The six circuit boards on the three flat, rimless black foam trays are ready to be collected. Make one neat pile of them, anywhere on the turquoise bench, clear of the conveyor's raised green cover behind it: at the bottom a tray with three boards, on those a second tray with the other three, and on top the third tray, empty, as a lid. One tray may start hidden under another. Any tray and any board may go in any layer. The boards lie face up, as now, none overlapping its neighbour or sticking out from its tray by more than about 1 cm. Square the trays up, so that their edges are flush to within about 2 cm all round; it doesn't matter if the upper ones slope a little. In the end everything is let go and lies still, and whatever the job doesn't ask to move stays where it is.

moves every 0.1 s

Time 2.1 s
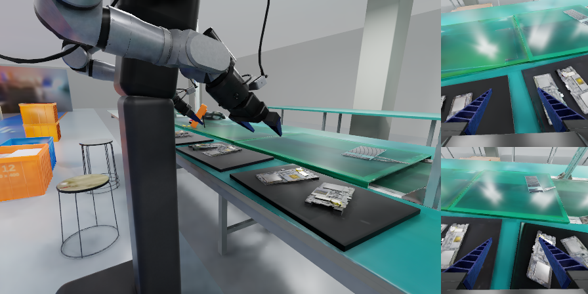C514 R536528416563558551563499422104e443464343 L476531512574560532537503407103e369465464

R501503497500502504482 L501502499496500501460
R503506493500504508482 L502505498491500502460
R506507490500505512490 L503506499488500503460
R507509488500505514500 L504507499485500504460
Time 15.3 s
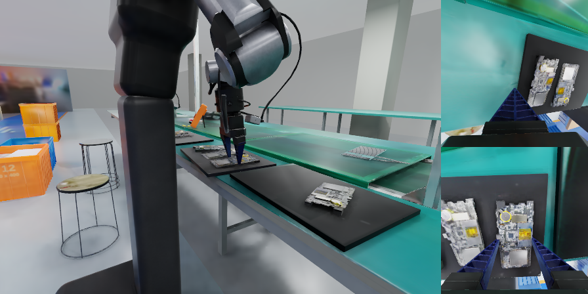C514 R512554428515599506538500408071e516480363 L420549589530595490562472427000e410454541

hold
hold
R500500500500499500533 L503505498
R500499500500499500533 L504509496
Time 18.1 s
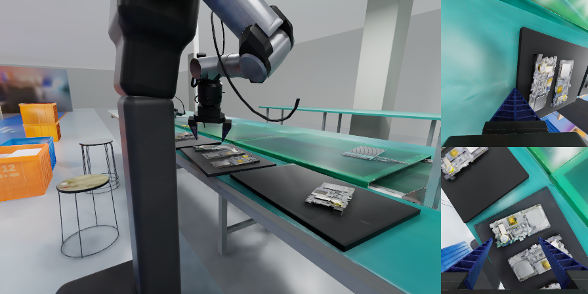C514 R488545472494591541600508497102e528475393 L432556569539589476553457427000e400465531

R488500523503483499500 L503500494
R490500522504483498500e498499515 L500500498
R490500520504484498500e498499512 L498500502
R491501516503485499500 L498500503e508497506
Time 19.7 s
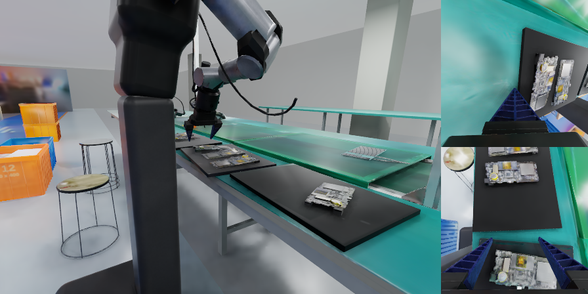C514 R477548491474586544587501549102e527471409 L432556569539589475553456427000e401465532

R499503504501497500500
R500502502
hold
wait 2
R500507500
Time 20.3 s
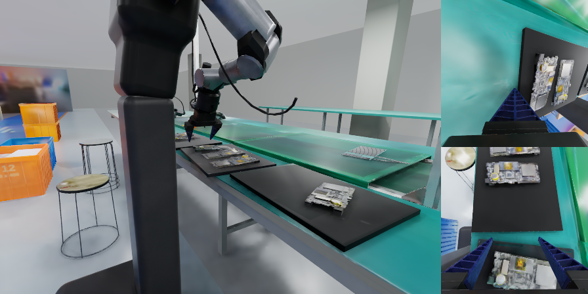C514 R477549492474586544586501550102e526471409 L432556569539589475553456427000e401465532

R500514500500499500500 L500500499499500500500
R500517499
R500516499 L499501500
R499512500 L499501499
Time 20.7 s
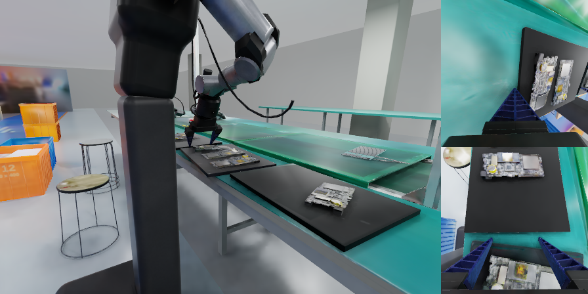C514 R477555492473586544586501551102e525472410 L432556569539588475553456428000e401465532

R499508501 L500501498
R498504502 L501501497
R498502503 L502502496
R497501504 L503501495
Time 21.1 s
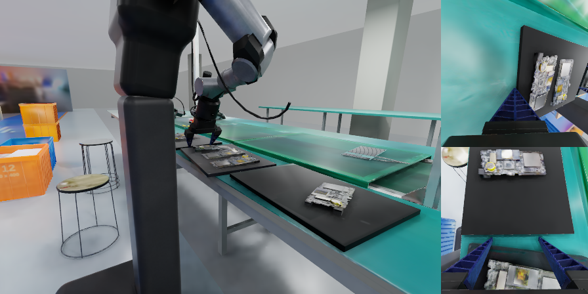C514 R476557493473586544586501551102e523473411 L433557568539589475553456428000e400465531

R497500505 L503500495
R495498506 L503500494
R494495506 L505500493
R492493507 L506501491
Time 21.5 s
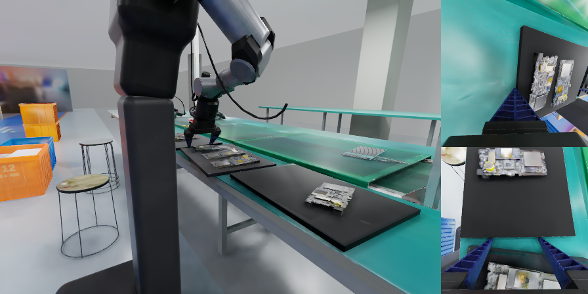C514 R476557494475587542586501551102e522473412 L433557568538589477554458427000e397465529

R491491509 L506501490
R491489509 L506498490
R492487508 L506496490497501498500
R491477509503499502500 L505488491497501498500
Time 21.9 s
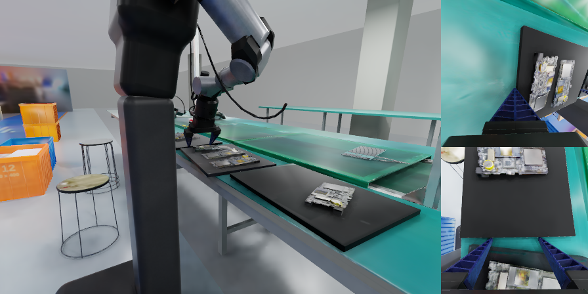C514 R476556494476588541586501550102e522472413 L433555567538590477554459427000e395465528

R491469509503499502500 L505479491497500498500
R491466510503499502500 L505475492
R491466509503499502500 L505476491498502499500
R491476509504499502500 L505486491498502499500
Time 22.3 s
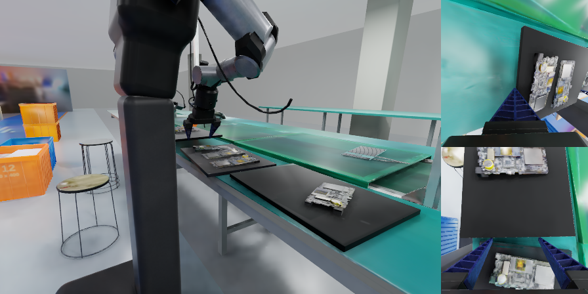C514 R476547494476588540587501550102e525470414 L433546568538590478554459427000e390462527

R492486509504499502500 L505496490497501498500
R492491508503499502500 L505500490496501498500
R491491508503499502500 L505500490497501498500
R491491509503499502500 L505500490497501498500
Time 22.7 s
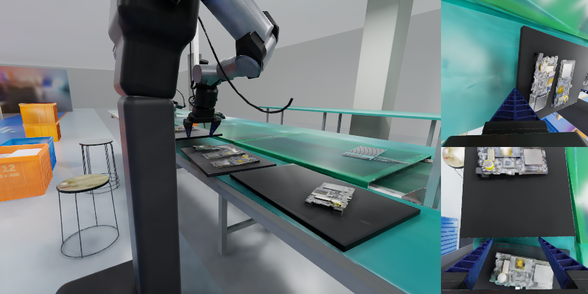C514 R476547494476588541586501550102e525469414 L433546568538590478554459426000e389462527

R491491509503499502500 L505500490497500498500
R492491509503499502500 L505500490497500499500
R492491509503499502500 L505500490497501498500
R492491509503499502500 L505501490497501498500
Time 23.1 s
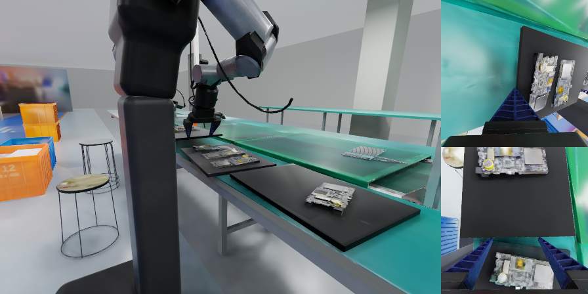C514 R476547494476588540586501550102e525469414 L433545568538590478554459426000e389462527

R492490509503499502500 L505501491497501498500
R492490509504499502500 L505501491496500499500
R492491509504499502500 L505500490496500499500
R491491508503499502500 L505500490497501498500
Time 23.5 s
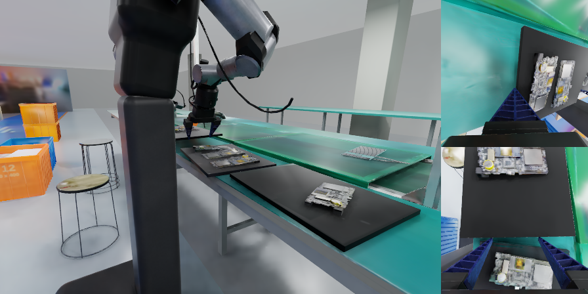C514 R476546494476588541586501550102e525469414 L433546568538590478555459427000e389462527

R491491508503499502500 L505500490497501498500
R491491509503499502500 L505500490497501499500
R491491509503499502500 L505500490497501499500
R491491509503499502500 L505501490497501498500
